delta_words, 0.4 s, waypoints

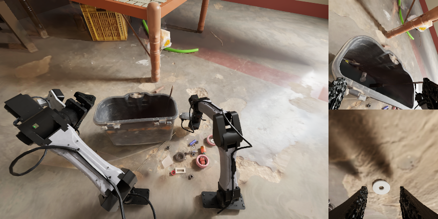R 199 825 507, 0 100 1, 35 -1 94, 41. L -292 423 349, 12 49 86, 64 -71 31, 94. Camera 850, 0 78 62, 100 -1 0

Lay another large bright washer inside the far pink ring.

R right 2 down 14 near 4 tipnear 1 tipright 1 close 1 L right 0 tipaway 0
